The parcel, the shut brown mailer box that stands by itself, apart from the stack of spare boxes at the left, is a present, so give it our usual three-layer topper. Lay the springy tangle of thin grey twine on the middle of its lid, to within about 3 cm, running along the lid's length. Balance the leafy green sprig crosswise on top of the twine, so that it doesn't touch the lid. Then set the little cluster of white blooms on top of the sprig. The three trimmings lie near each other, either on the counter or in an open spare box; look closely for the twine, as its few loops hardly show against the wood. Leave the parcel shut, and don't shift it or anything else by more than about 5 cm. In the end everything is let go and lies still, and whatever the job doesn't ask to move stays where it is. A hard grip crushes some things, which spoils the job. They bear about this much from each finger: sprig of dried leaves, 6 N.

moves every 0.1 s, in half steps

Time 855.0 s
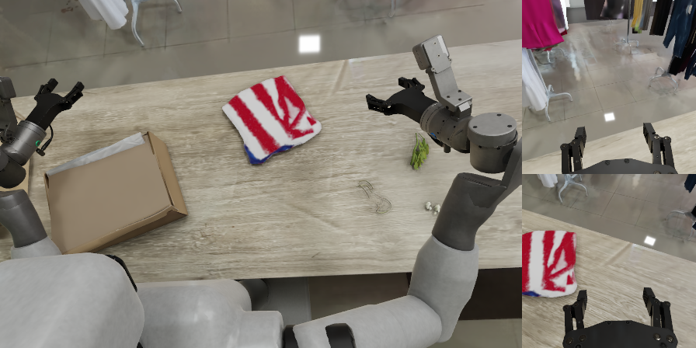C573 R543661343462559571589502546072e553664230 L355662360522527594598496478072e355680228

R501510486500498498500 L486496497
R501520472501494496500 L474494497
R501538447499490494500 L462492497
R504552432497488493500e509492416 L462490497
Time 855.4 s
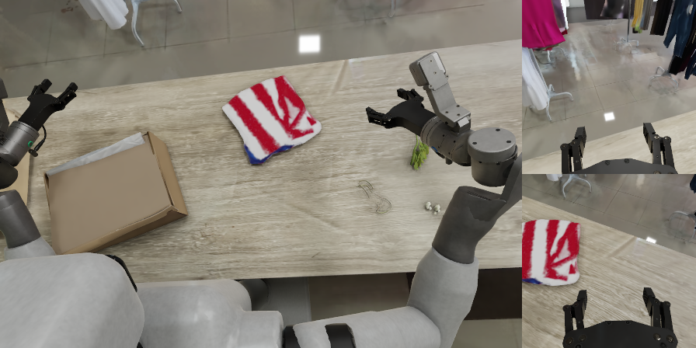C573 R543666336459560569586499551072e552665223 L351661359522527594597496478072e353679228

R506568412496486491500e507486394 L460490497
R509580394495484485500 L462490497
R506582389496482487478 L462490497
R508582390496484489478 L462488497
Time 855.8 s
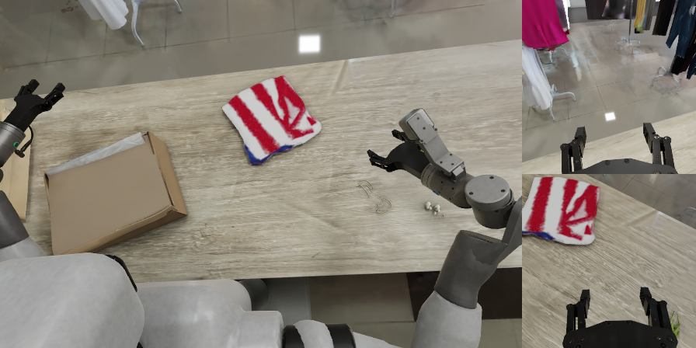C573 R544680315456564563578492562059e550663202 L344659358522527594597496478072e349677228

R508580392496484489486e481466395 L464490497
R505576393496484489500e486452398 L466490498
R507570404494486489500 L480494498
R504556421496488491500 L492496501
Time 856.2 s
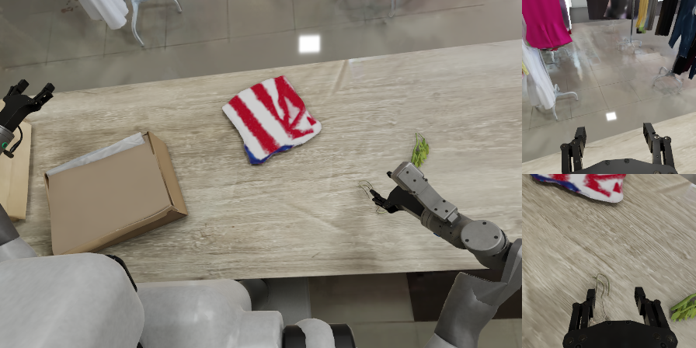C573 R545694296455568557569487571051e546658185 L338658358522527594598496478072e346675228

R504538446497492493500e498460455
R503526464498496498500e510452465
R502516476
R500508490
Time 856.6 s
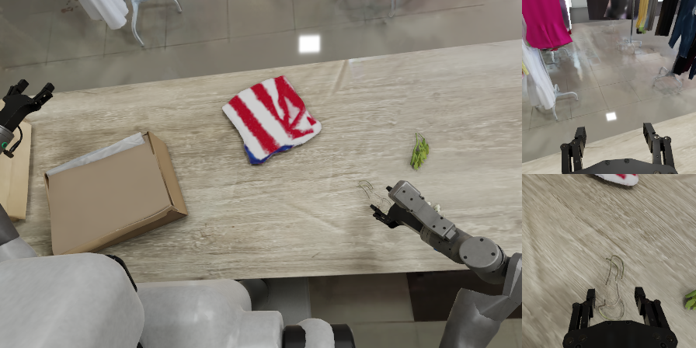C573 R545699290454570555567486573051e546652179 L338658358522527594598496478072e346675228

hold
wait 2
R497512506500498498500
R494522511503498496500
R494532513505498495500e514482501
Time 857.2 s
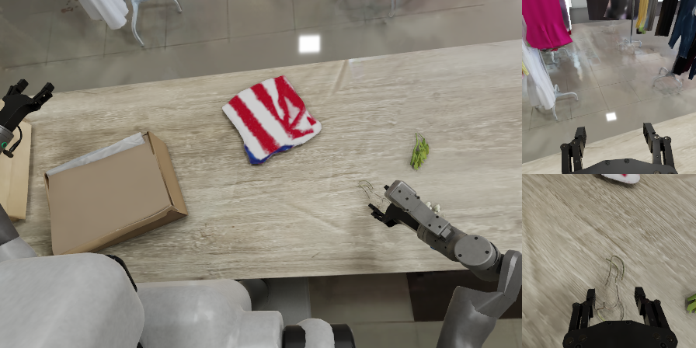C573 R545701292456569556566483573051e546652180 L338658358522527594598496478072e346675228

R494536513505498495500e516480501
R493538503
R496534501
R499526504
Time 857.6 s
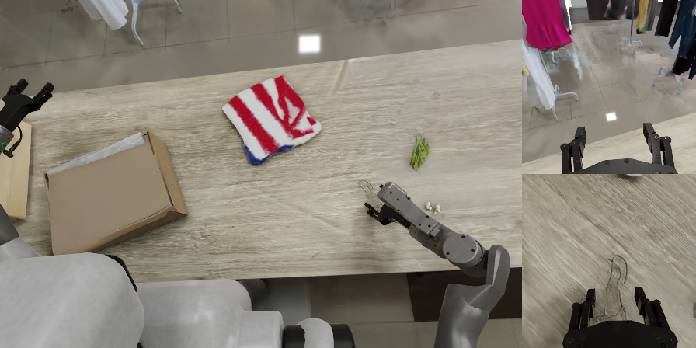C573 R544708293456570557565481573051e548650180 L338658358522527594598496478072e346675228

R499524504
R500514502500500500468
R500504500500500500468e506492499
R502500502500500500479e506492499
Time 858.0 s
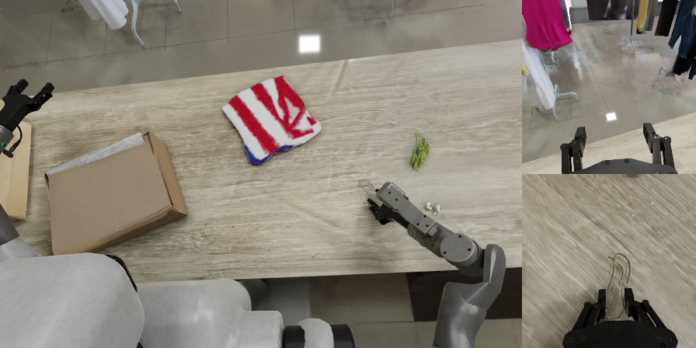C573 R544710294456570557566481573023e548650181 L338658358522527594598496478072e346675228

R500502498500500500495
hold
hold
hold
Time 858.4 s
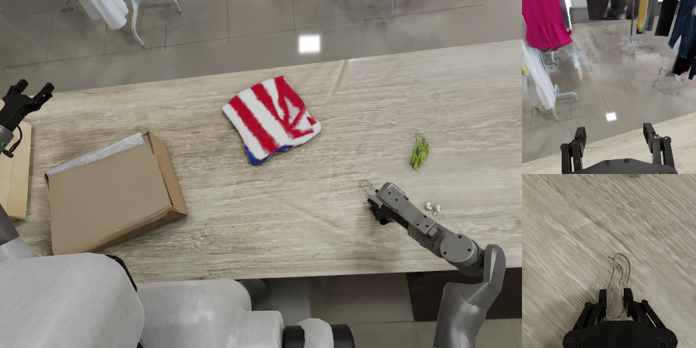C573 R544710293456569557566481573022e549650181 L338658358522527594598496478072e346675228

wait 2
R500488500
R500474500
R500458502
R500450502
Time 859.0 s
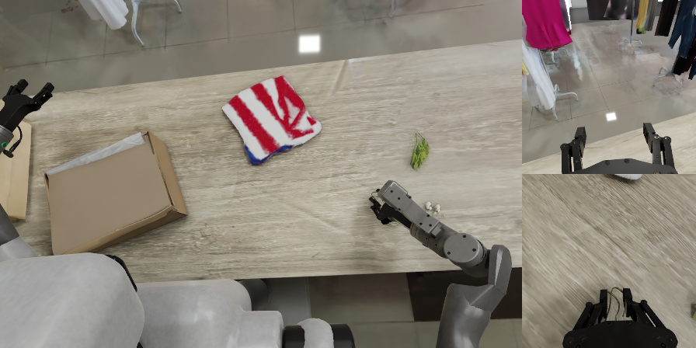C573 R544705293456570557566482573020e549649180 L338658358522527594598496478072e346675228

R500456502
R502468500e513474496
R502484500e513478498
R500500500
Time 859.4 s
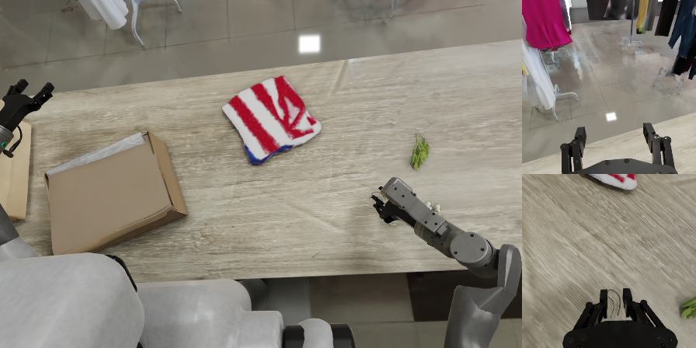C573 R544699293456569557566481573020e550646179 L338658358522527594598496478072e346675228

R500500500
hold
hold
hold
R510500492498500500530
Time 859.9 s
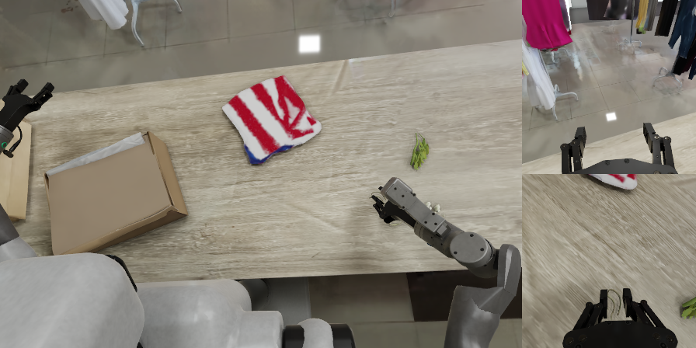C573 R544700293456570557565481573025e550645179 L338658358522527594598496478072e346675228

R518502481496502499530
R525504476494504499520
R527504474494502499500
R525508476496502499500e508470489
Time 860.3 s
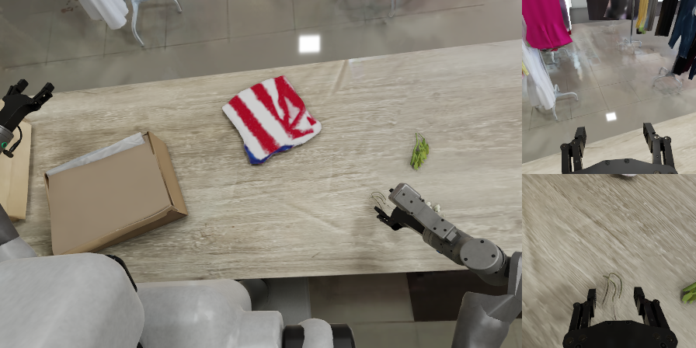C573 R548700289457572555566483573049e550643177 L338658358522527594598496478072e346675228

R524512478496504499500e508468489
R516524481494502499500
R508528491
R502532498
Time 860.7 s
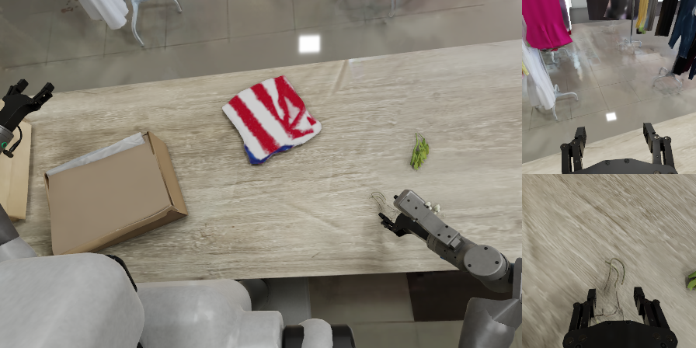C573 R551705286458573554567485573049e551640177 L338658358522527594598496478072e346675228

R500532502
R500530502
R500528500
R500516502500500500470
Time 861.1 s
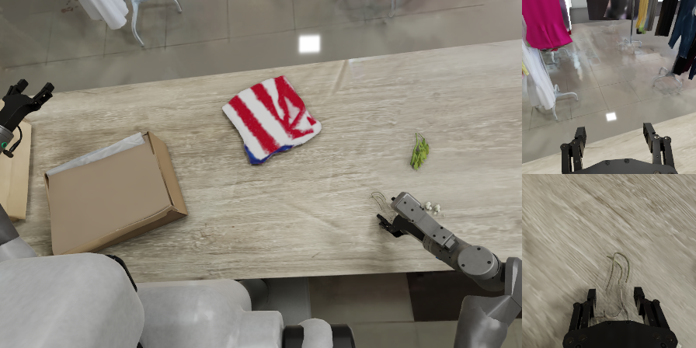C573 R551710285458573554567485573044e551641177 L338658358522527594598496478072e346675228

R500504502500500500470
R500500502500500498480
R500500502500500498495
hold
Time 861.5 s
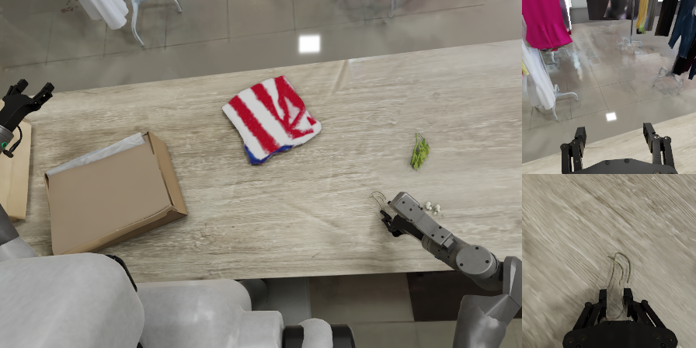C573 R551710286459573554567484573022e551642178 L338658358522527594598496478072e346675228

hold
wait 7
R500486500
R500474500
R500458500
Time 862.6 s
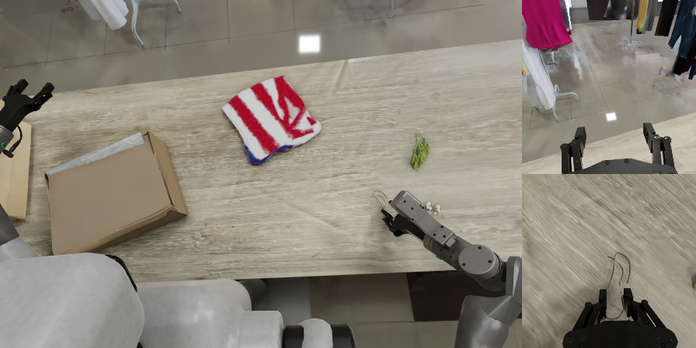C573 R551707286459574554567484573022e551641177 L338658358522527594598496478072e346675228

R500452500
R502458500
R502468500
R500484500e506482499
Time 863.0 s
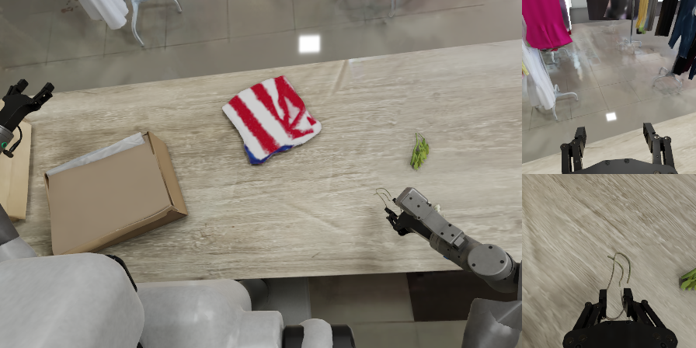C573 R551700286459573554567484572022e551639176 L338658358522527594598496478072e346675228

R498494500e508484499
hold
hold
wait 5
R489494514
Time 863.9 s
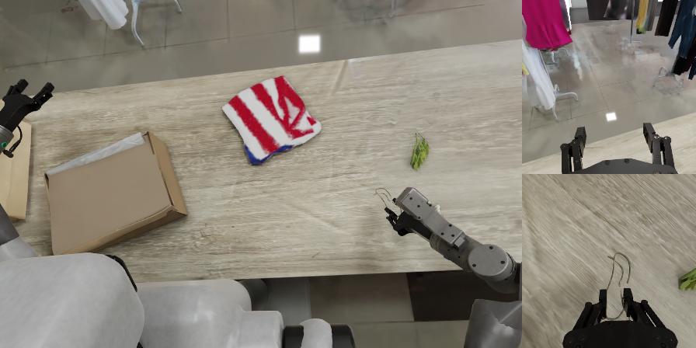C573 R551699286459574554567484572021e552637176 L338658358522527594598496478072e346675228

R479490529500502502500
R458482551501504504500
R443476567501506506500
R422466581501504506500
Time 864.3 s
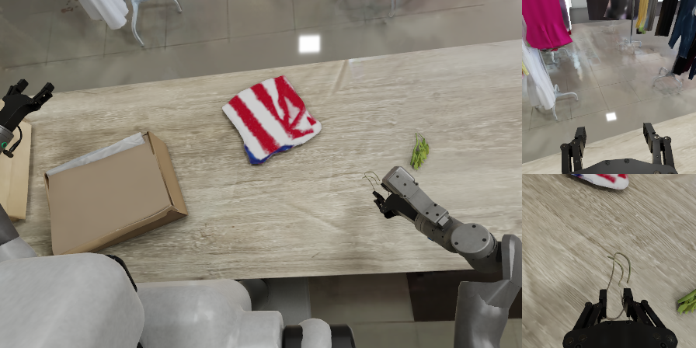C573 R542695297459572556571487569021e556639182 L338658358522527594598496478072e346675228

R412462590501504504500
R401460588503500505500
R395462585503498507500
R389462575503494505500
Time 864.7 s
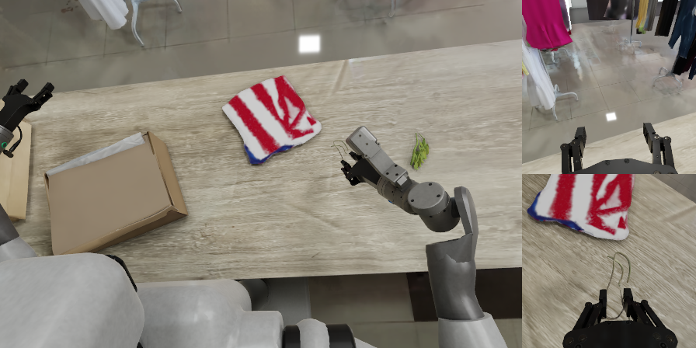C573 R523688315458570557573489568021e563642198 L338658358522527594598496478072e346675228

R386462569504490503500
R379464559503486505500
R377466553502484502500e516504615
R373468540502480500500e502510614
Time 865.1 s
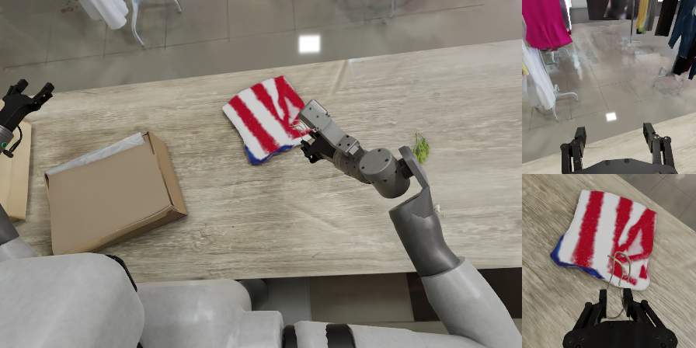C573 R498683326451569553567491574021e567643220 L338658358522527594598496478072e346675228

R367462537506478501500
R369466525506474501500
R363466518506470503500
R363470505504468501500
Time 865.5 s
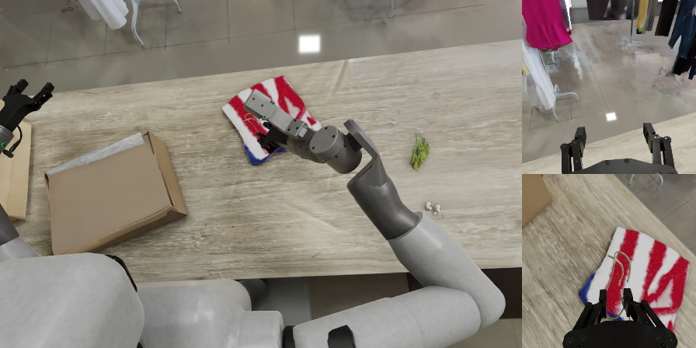C573 R471678329441568544552490585021e561649241 L338658358522527594598496478072e346675228

R360472497504466501500
R362476487504464501500
R363482481504462499500
R367486472504462499500
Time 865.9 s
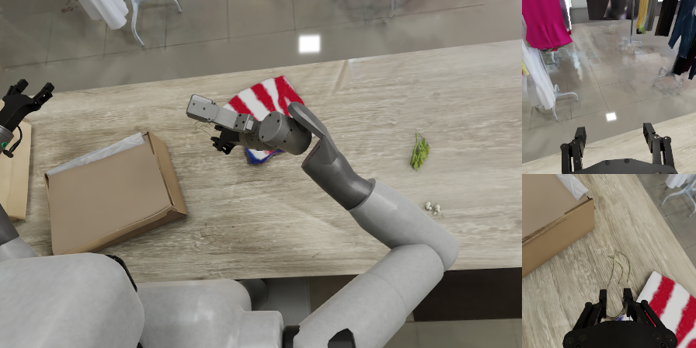C573 R443674325432567528528488595021e549652260 L338658358522527594598496478072e346675228

R368486466504460499500
R371488460505458497500
R374490457505458497500
R373494450505456497500
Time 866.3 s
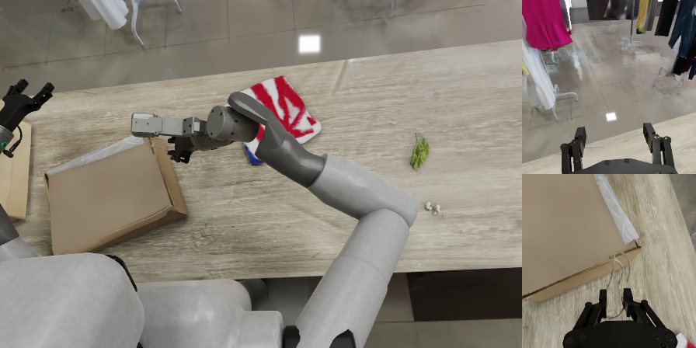C573 R417672316427568508497486599021e533650276 L338658358522527594598496478072e346675228

R376496447505456497500
R380496446505456495500
R384498444505456495500
R401500451503462496500
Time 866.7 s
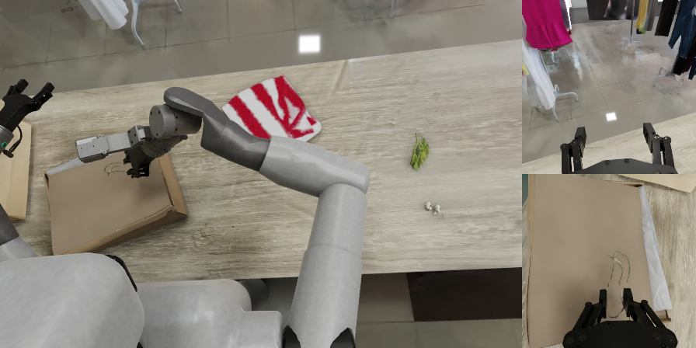C573 R393672304429569486466484593021e514645287 L338658358522527594598496478072e346675228

R418502459503470496500
R444502473503480496500
R461500481503486496500
R481502494502494498500
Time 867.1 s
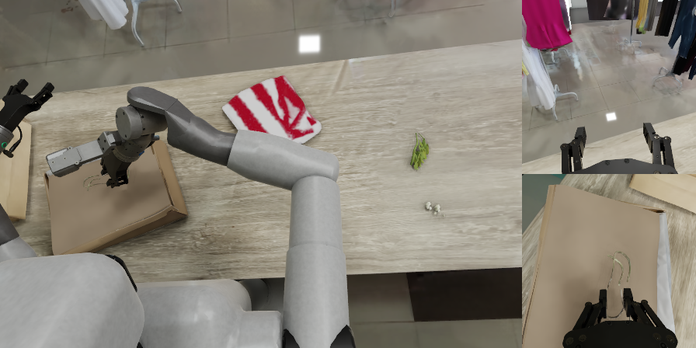C573 R382672298433570477453483587021e502641290 L338658358522527594598496478072e346675228

R494500499
hold
hold
R489514496
R477528490
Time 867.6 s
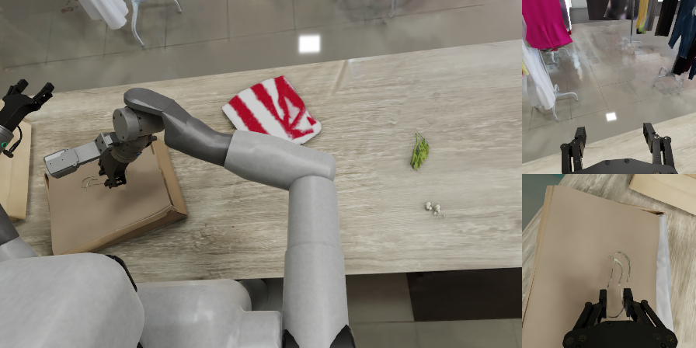C573 R380673298433570478453483587021e500641290 L338658358522527594598496478072e346675228

R471538480500502498500
R469542480
R481534484
R491526492
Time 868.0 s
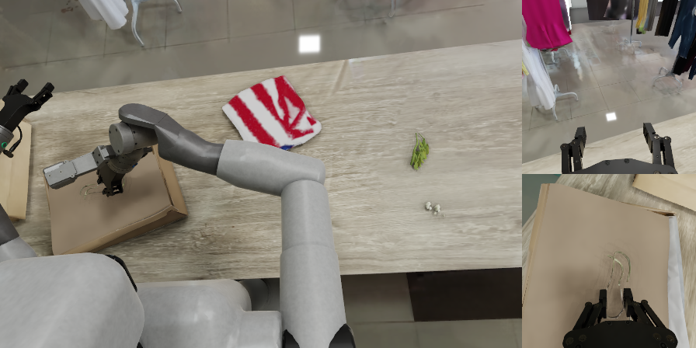C573 R376680295433571479454483587021e496645288 L338658358522527594598496478072e346675228

R496522499
R498524498
R498516498e502494502
R500506498e503490505
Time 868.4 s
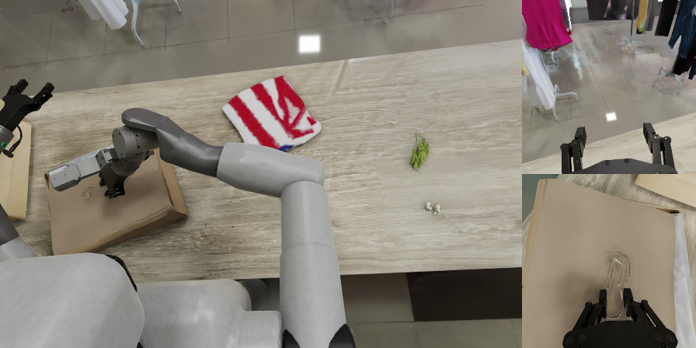C573 R375683295433571478454483587021e496645288 L338658358522527594598496478072e346675228

R504502503502500498527
R502502502502500498527
R500502500500500500518
hold
